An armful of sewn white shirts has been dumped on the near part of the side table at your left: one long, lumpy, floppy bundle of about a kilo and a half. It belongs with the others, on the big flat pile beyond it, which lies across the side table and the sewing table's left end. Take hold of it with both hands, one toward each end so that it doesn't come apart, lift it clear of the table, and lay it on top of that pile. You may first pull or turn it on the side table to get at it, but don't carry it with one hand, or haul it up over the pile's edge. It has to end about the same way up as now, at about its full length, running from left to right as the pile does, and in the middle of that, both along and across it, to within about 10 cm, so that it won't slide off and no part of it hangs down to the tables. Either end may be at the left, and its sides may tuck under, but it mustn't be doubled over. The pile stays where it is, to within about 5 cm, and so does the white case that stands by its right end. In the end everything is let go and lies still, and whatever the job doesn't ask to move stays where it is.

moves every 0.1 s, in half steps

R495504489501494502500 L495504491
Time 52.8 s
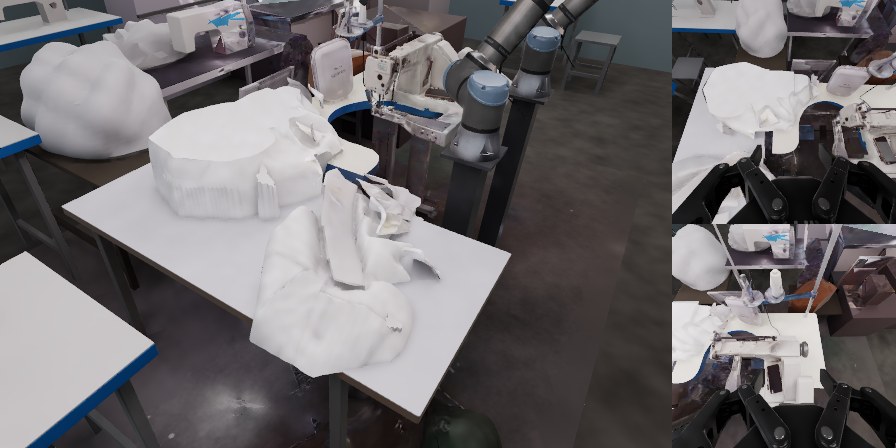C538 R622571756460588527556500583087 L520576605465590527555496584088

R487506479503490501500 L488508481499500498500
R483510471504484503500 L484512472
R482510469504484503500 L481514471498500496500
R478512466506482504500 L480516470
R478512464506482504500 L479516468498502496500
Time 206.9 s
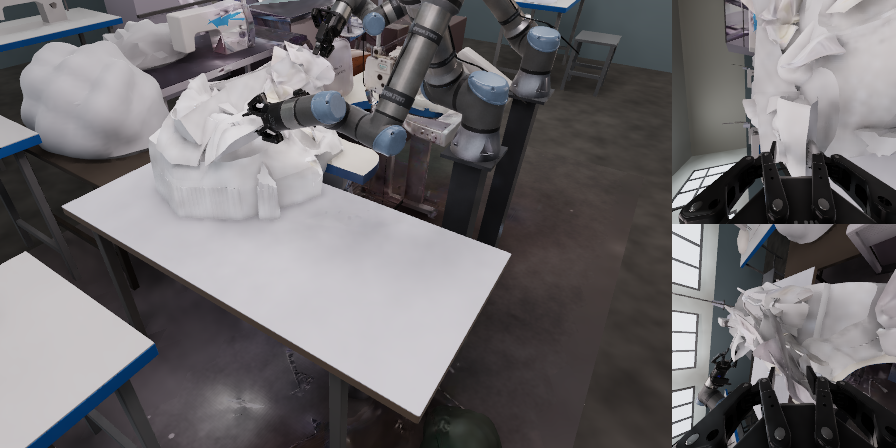C538 R479635671457562435519577561052 L435642545425538554534592481045

R501506497 L499542498503496505490
R502506499 L501542497503496505490
R502506499 L501542497501496506490
R502506499 L501542497501496506490
R502506499 L500540496502496504490
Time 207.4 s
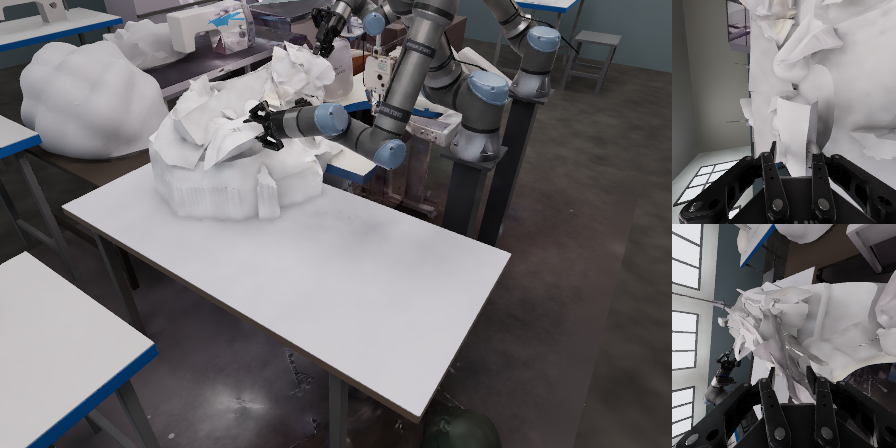C538 R479635671457562435519577561052 L435647545423535553530594482045

R502506499 L500538496502496504490
R502506499 L500534496
R502506499 L500532496
R502506499 L500532496501496502490
R502506499 L501530497
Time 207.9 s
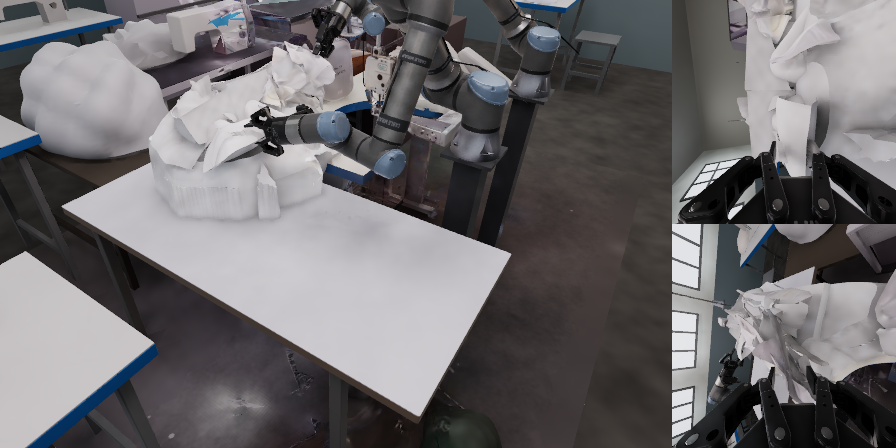C538 R479635671457562435519577561052 L435650545421533552528595483047

R502506499 L501530497
R502506499 L499528498
R502506499 L499526498502498499490
R502506499 L499526498
R502506499 L499524498503498501490
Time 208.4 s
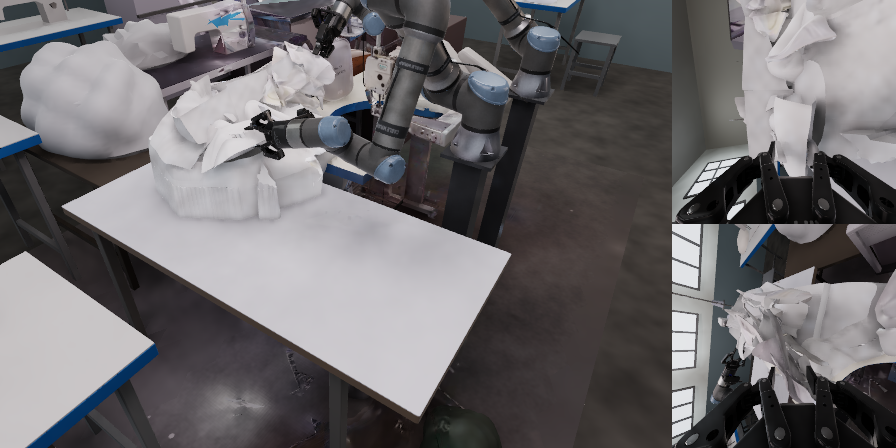C538 R479636671457562435519577561052 L435652545420531552527595483049

R502506499 L499522498
R501506497 L501522497
R501506497 L501520497
R501506497 L501520497
R502506499 L499520498502498499490
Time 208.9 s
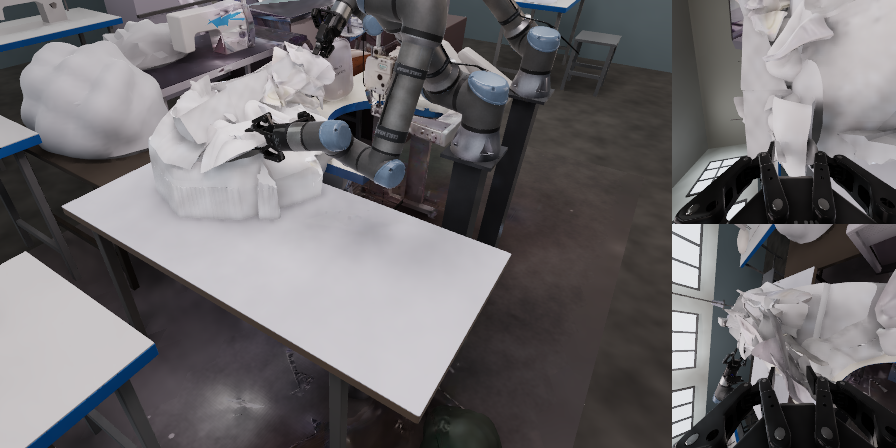C538 R479636671457562435519577561052 L435654545420530552525595484051

R502506499 L499520498
R502506499 L499520498
R501506497 L499520498
R501506497 L499520498502496499490
R501506497 L499520498
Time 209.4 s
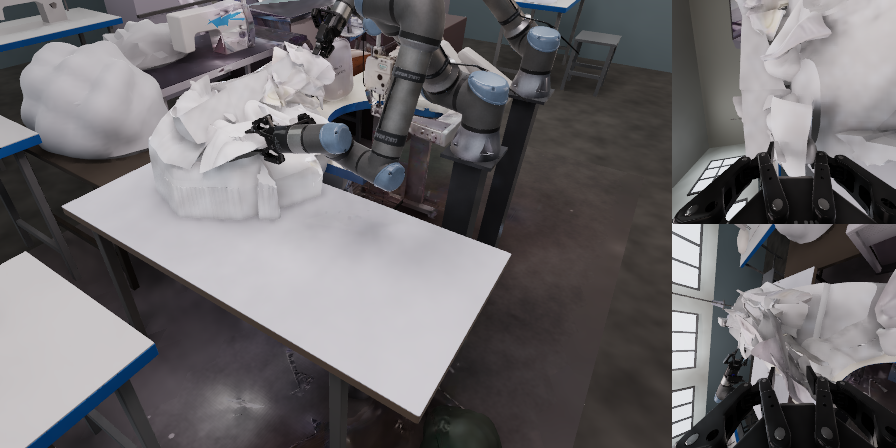C538 R479636671457562435519577561052 L435655544419529551525596484053

R501506497 L499518498
R502506499 L499516498
R502506499 L499514498
R501506497 L499514498
R501506497 L499512498
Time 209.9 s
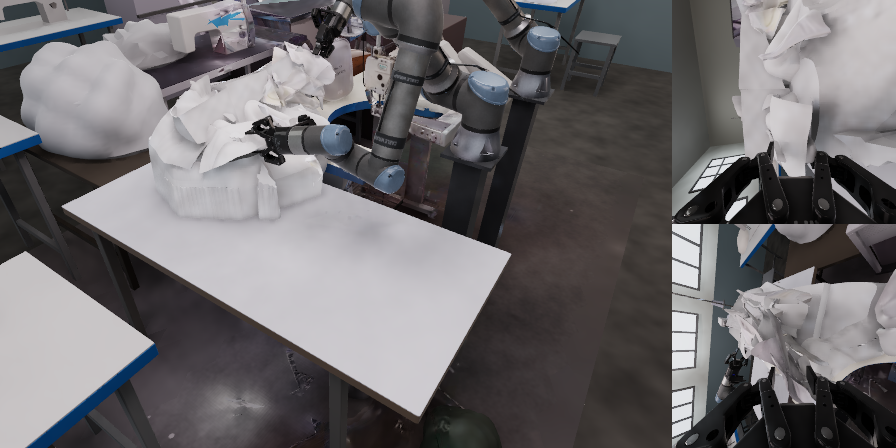C538 R479636671457562435519577561052 L435656544419529551524596485053

R501506497 L499512498
R501506497 L499512498
R502506499 L499512498
R502506499 L499512498
R502506499500498500536 L499510498499500498535
R501506497500498500536 L499510498499500498535
R501506497500498500536 L499510498499500498535
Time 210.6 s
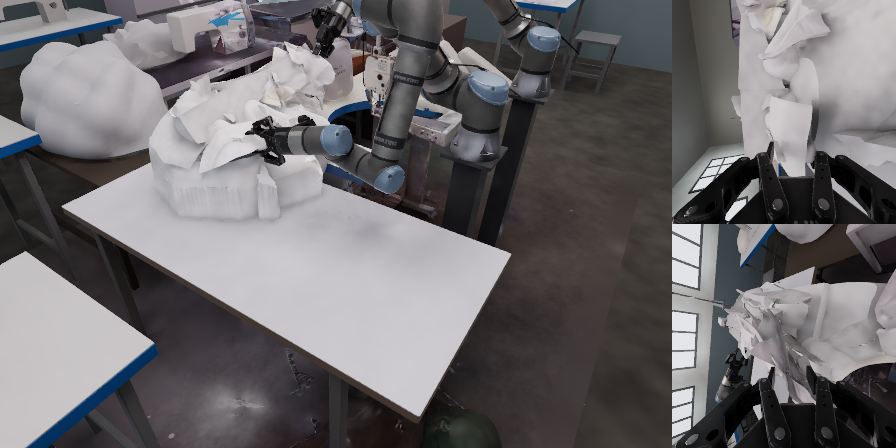C538 R479636671457562435519577561054 L435656544419529551525596485058

R501504497499500498536 L500510500501500497535
R501502497500500500531 L500506500500500500525
R501498497500500500515 L500506500500500500510
L500504500
hold
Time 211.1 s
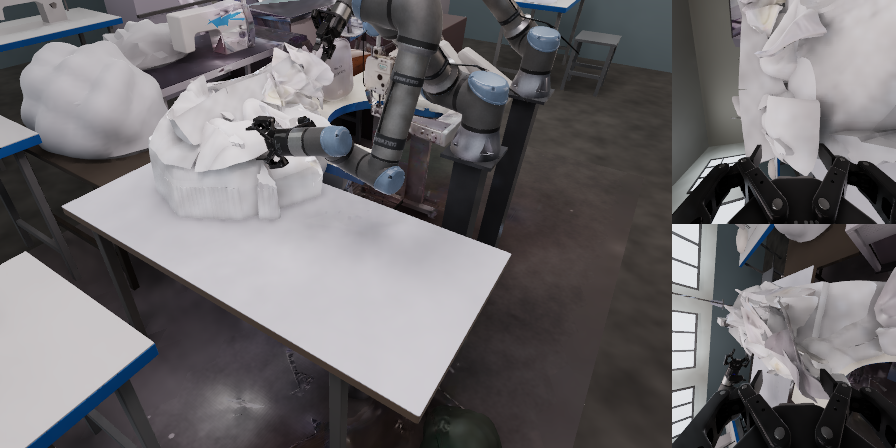C538 R479637671458563435519577561087 L435657544419529551525596485088

hold
hold
hold
hold
hold
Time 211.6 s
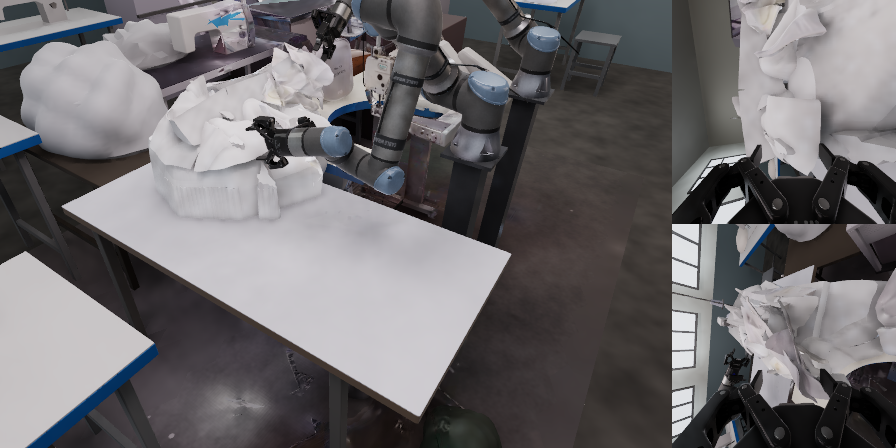C538 R479636671458563434519577561087 L435657544419529551525596485088

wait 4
R504494507 L511498495502498499500
R509488513 L521498487
R514482520 L531496482500496500500
R518478522 L537496479
R518480522 L537496479500496500500
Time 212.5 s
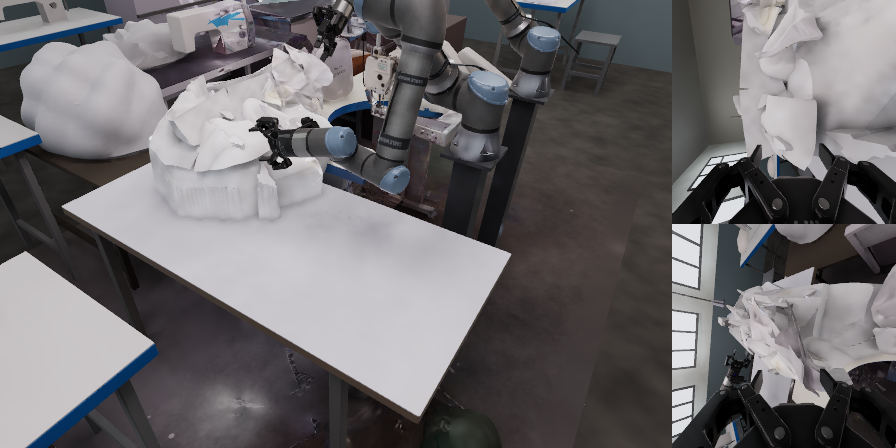C538 R480634672457563435519577561087 L438657542418529550525596485088

R518478522 L537494477
R519476520 L537494477499496498500
R520474521 L539492476
R520472521 L541492475499494498500
R522472520 L541492475
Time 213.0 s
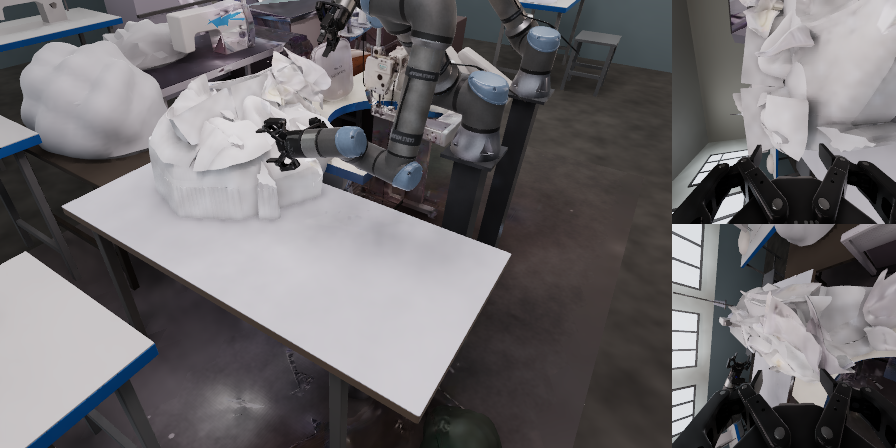C538 R483630676457563435519577561087 L444656539418530548527595486088

R522472520 L541492475
R522472520 L541492475500494500500
R519474520 L538492478
R529446512 L551458468499492498500
R539418507 L564424459497488495500
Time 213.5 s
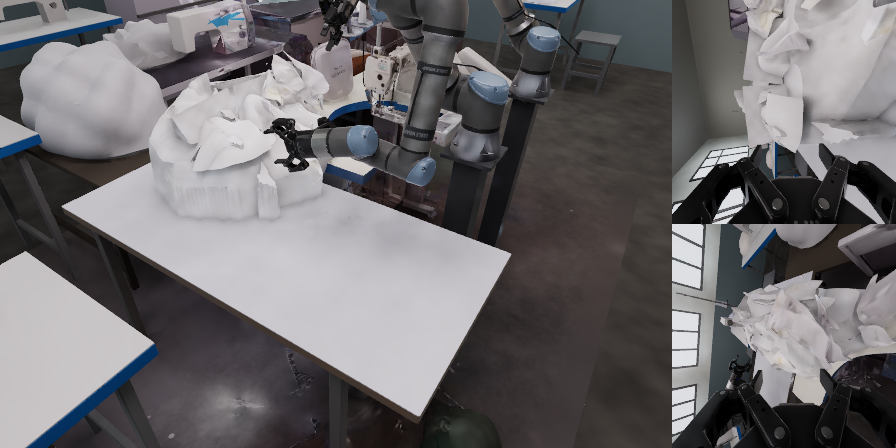C538 R486625678457563435519577561087 L450654534416531545527595486088

R546390494 L568386452495486491500
R553372485 L570360451495484489500
R553362476 L566344453494484488500
R554358469 L565336456494484488500
R541392475 L549374469495488491500
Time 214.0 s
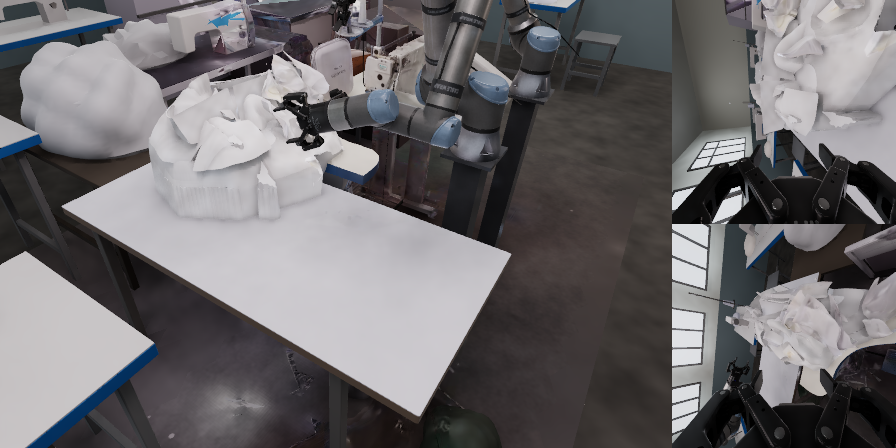C538 R493606676457562435519577561087 L460633527415536538534593486088

R529428481 L535414480496492493500
R517460489 L520452490498494496500
R508482494 L510476497
R505494497 L504490500
L503496501
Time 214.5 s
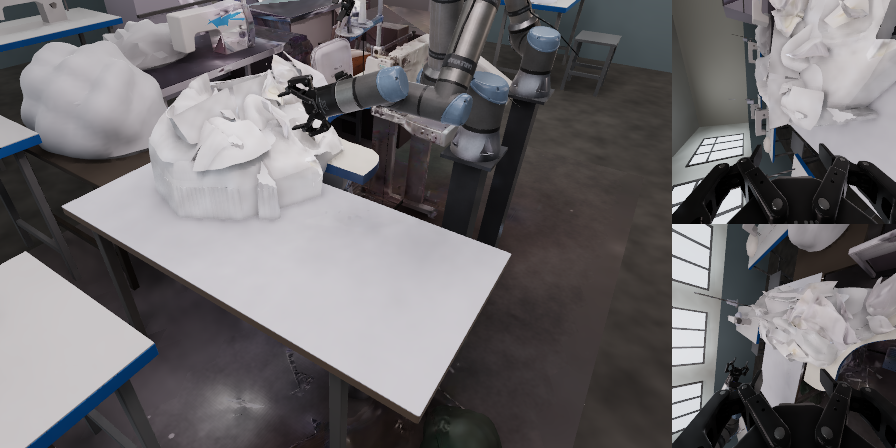C538 R496598675457562435519577561087 L463625525414538535536592486088

hold
hold
hold
hold
hold
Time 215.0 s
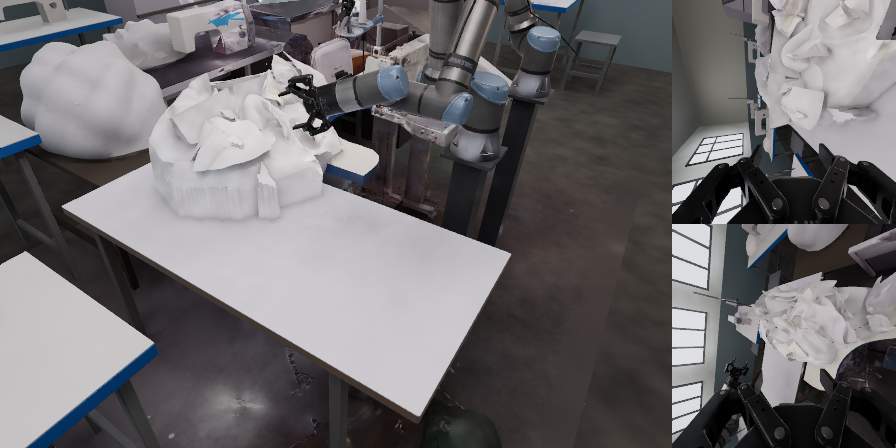C538 R497598674458563435519577561087 L463625525414538534536592487088

hold
hold
hold
hold
hold
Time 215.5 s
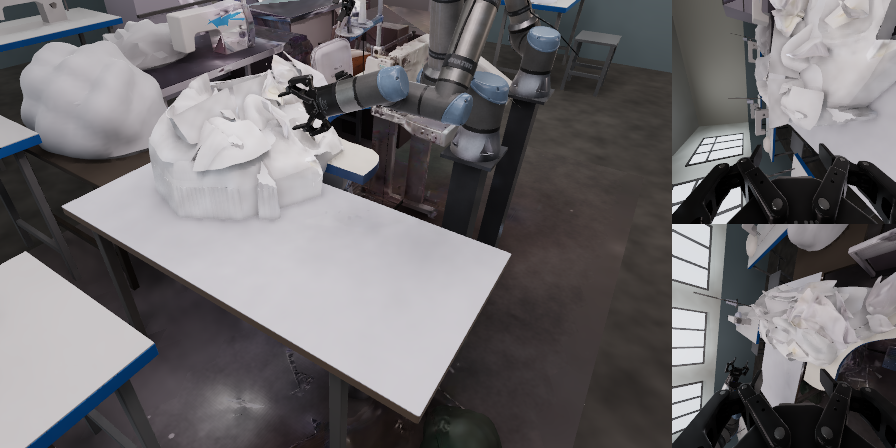C538 R497598674458563435519577561087 L463625525414539534536592487088

hold
hold
hold
hold
hold
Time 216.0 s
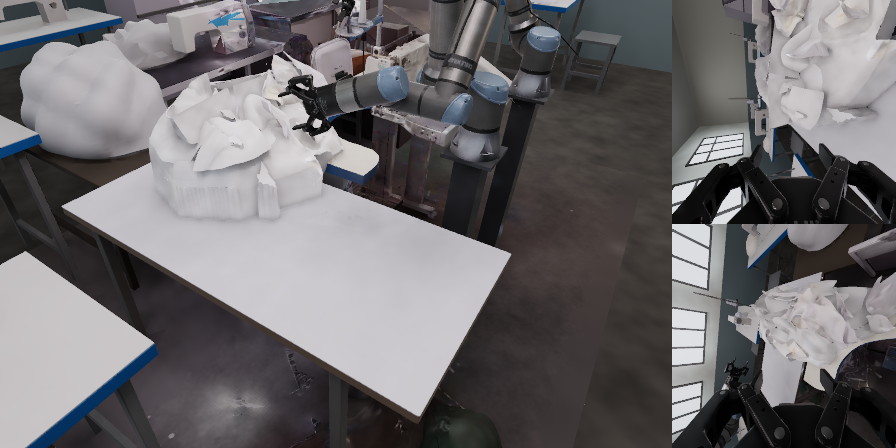C538 R496599674458563435519577561087 L463625525414538534536592487088

done
